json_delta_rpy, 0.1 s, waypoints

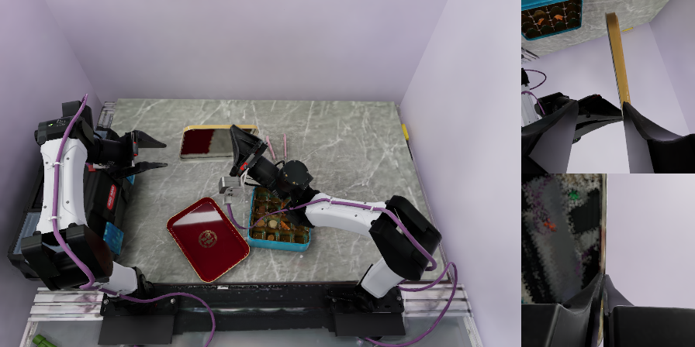R 327 53 345, 54 79 29, -12 -27 96, 2. L 293 235 292, 32 -63 -71, 94 10 33, 46. Camera -172 13 979, 52 -3 -86, -1 -100 3

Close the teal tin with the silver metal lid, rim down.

{"right": {"position": {"x": -17.4, "y": -8.7, "z": 23.0}, "rotation": {"roll": 2.3, "pitch": -5.6, "yaw": 0.9}, "grip": 0.00}, "left": {"position": {"x": 10.7, "y": -2.8, "z": 27.2}, "rotation": {"roll": -7.4, "pitch": 1.8, "yaw": 3.2}}}
